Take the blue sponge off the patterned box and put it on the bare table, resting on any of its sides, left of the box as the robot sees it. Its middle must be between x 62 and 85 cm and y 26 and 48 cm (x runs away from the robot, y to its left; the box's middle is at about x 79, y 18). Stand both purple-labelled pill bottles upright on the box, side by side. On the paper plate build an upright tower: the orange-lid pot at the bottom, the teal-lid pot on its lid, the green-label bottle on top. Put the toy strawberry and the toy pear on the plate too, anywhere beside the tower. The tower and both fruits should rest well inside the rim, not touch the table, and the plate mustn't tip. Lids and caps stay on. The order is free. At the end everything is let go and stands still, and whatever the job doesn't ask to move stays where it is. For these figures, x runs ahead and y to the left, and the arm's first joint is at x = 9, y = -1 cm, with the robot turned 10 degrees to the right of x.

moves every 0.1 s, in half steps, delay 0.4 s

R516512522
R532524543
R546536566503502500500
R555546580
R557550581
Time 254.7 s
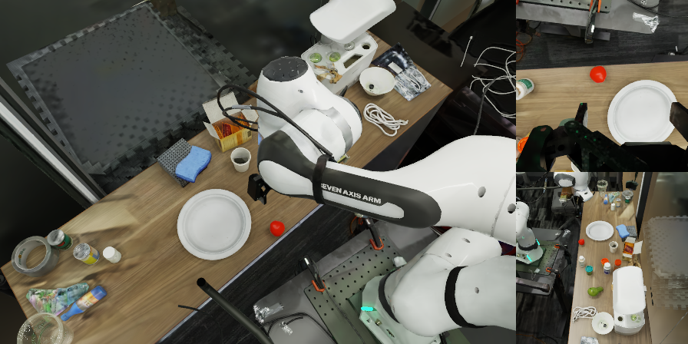C563 R510690332501599484421491440083e599599266

R555550580504500501500
R555548580507500501500
R555546577507500501500
R555546577507500501500
R557546578507500501500
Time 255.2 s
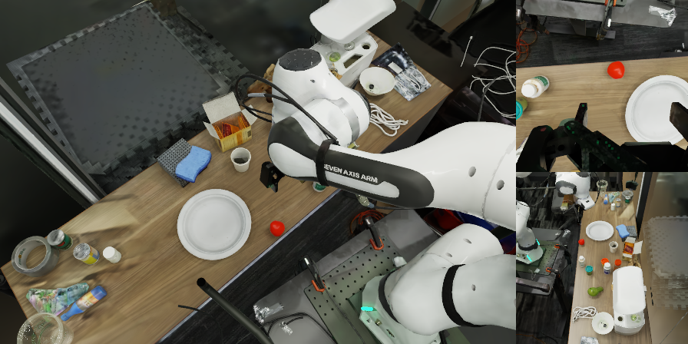C563 R519696344501599484419492442083e597598269

R557546578507500501500
R557546578507500501500
R557546578507500501500
R558546577506500500500
R558546577506500500500
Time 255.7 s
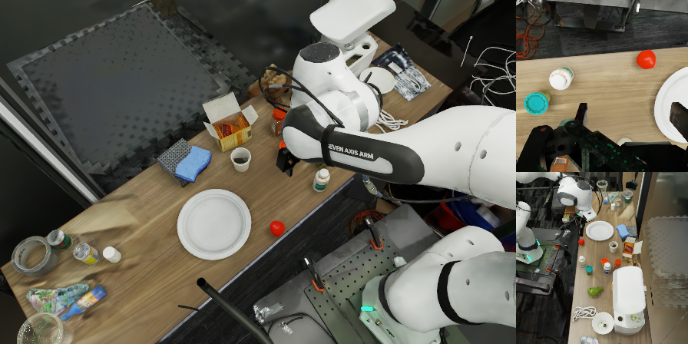C563 R528704358501599487418493443083e594597274

R557544578506500500500
R555544580507500501500
R554542584507500501500
R554540584506500500500
R556540585506500500500
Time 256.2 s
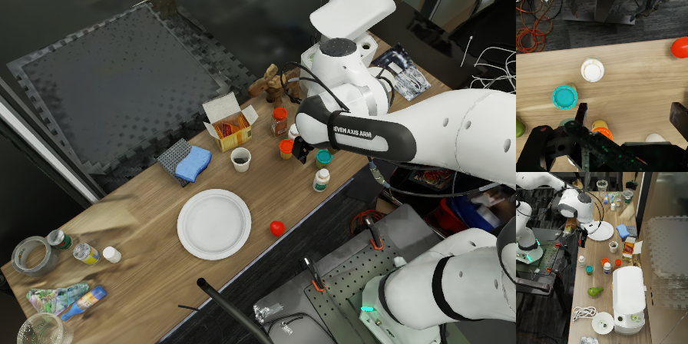C563 R539712371500599490417495444083e591596282

R555540587506500500500
R556542588506500500500
R556542588507500498500
R556544588507500498500
R556544588507500498500
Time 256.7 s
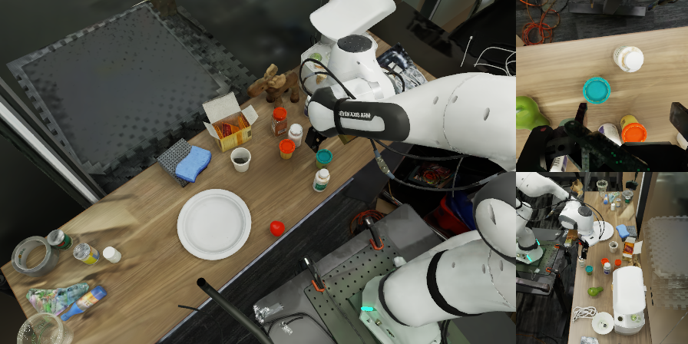C563 R549719384499600493416496446083e588597291

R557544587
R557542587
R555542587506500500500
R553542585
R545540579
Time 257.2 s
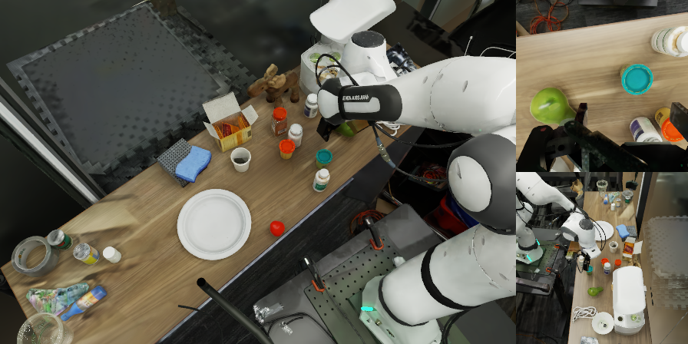C563 R559727398500600496415497448083e585599303

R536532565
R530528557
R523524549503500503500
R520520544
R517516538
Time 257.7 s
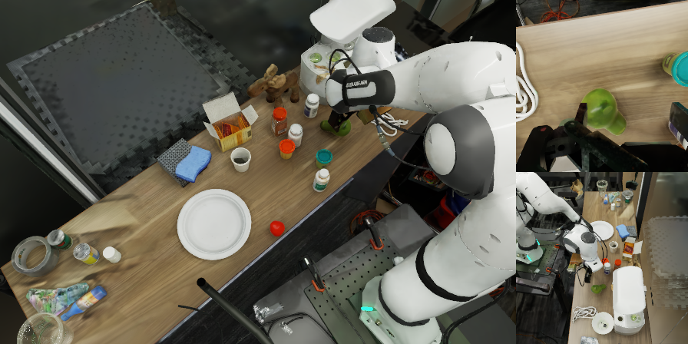C563 R569734410501600497415499448083e582602314

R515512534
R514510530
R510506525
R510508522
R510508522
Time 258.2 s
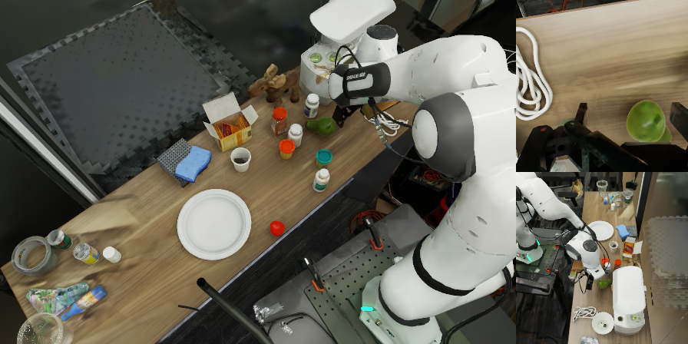C563 R573738416501600497414499448083e581605320

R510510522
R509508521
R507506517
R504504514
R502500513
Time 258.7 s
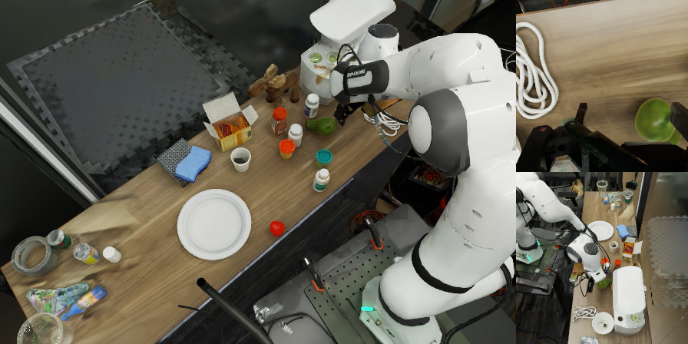C563 R574740418501600497414499448083e581607323

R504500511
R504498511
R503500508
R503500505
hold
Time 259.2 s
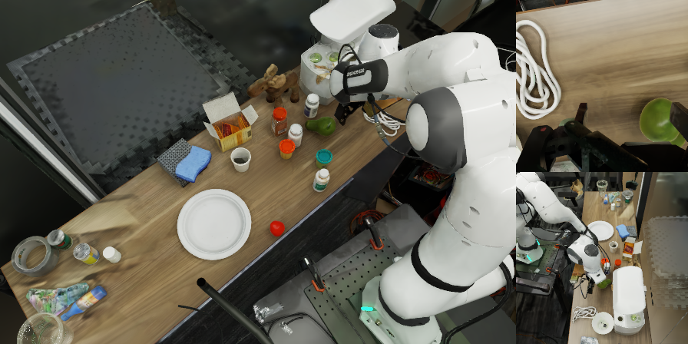C563 R575740419501600497414499448083e581608324

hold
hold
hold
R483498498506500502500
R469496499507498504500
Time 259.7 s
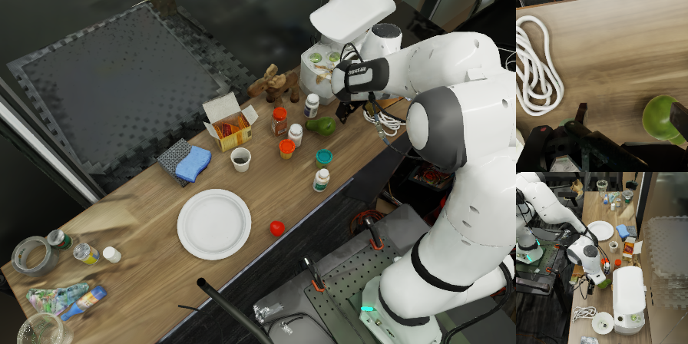C563 R575740421500600498415499448083e581608324

R443494496513494509500
R424492490518492513500
R410494485522490514500
R405494479525488517500
R427516477518492513500
R456532475512494508500
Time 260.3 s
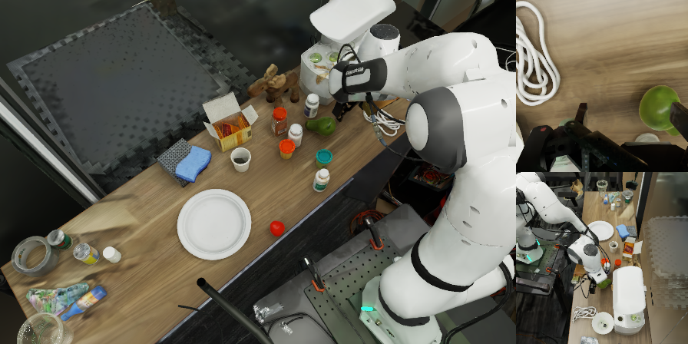C563 R569740423496600505415499447083e580608324

R481538479505496504500
R493544486
R497544492
R497540495
R497526495
